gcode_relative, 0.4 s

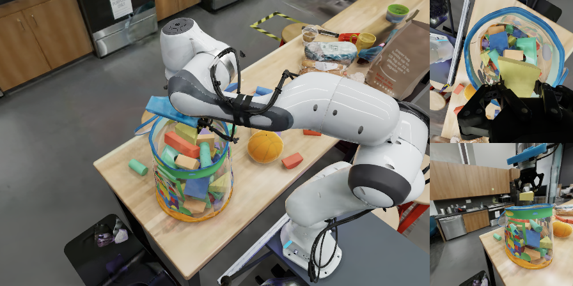R 389 168 340, 2 -4 -100, 93 37 0, 53. Camera -93 536 1031, 44 -43 -79, -70 -72 0

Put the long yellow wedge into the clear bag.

G91 G1 X0.0 Y0.7 Z0.2 A0.5 B0.1 C-0.2 S13.6
